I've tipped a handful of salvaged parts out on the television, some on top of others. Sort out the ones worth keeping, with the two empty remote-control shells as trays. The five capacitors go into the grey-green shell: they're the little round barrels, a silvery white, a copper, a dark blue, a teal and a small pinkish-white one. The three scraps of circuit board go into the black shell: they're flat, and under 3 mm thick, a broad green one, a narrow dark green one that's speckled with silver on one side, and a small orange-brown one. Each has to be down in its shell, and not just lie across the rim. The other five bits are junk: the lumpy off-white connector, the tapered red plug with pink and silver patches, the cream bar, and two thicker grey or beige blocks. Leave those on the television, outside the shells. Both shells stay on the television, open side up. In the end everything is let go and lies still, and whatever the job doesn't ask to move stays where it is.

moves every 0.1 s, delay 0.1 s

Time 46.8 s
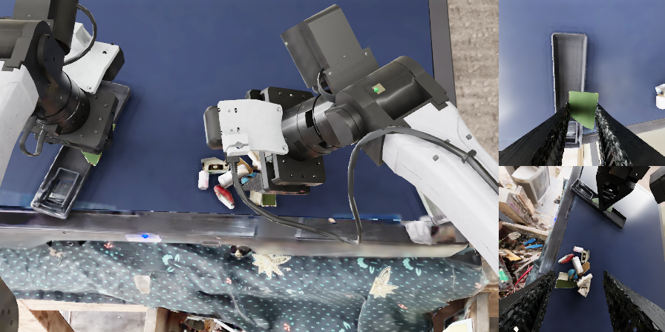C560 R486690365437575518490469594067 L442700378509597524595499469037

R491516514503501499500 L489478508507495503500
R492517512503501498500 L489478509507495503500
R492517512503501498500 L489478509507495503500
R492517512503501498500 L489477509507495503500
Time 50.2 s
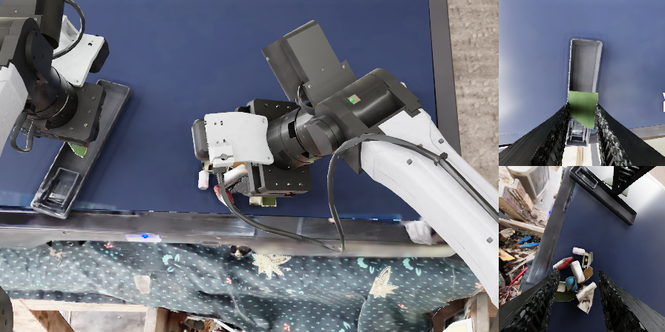C560 R483698367440577519489469594053 L438698380505596529596503474037

R498504502500500500492 L500516504
R498504502500500500492 L500515504
R498504502500500501492 L500513504
R498504502500500500492 L500509504
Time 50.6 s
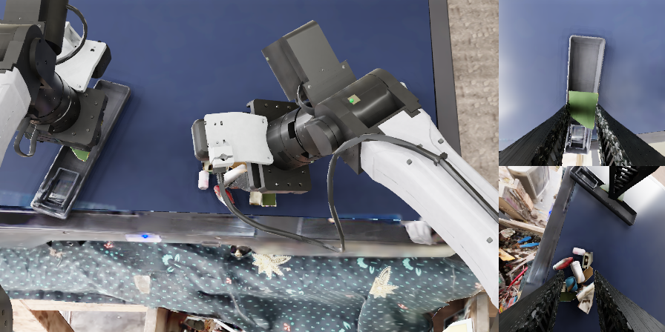C560 R483698367440577519489469594040 L438702380505596528596503474037

R498504502500500500492 L500505505
R498503502500500501494 L500503504
R498503502 L500503503
R498503501 L500503503
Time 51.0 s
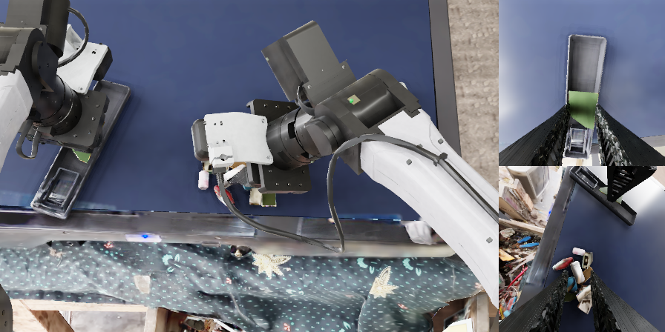C560 R483698367439577519489468594032 L438702381505596528596503474037

R499504500 L500503503
R499504500 L500502502
R500504499
R500503499
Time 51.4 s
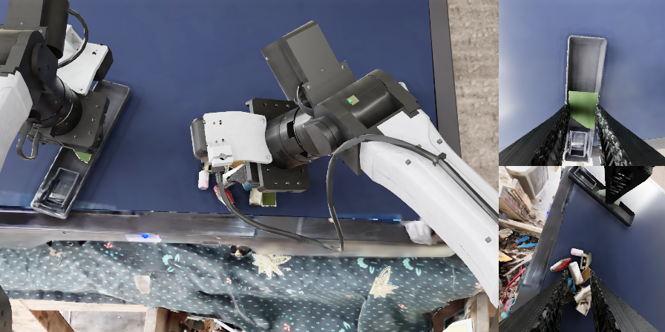C560 R482698367439577519489468594032 L438703381506596529596503473037

hold
hold
hold
R500504500499501499500
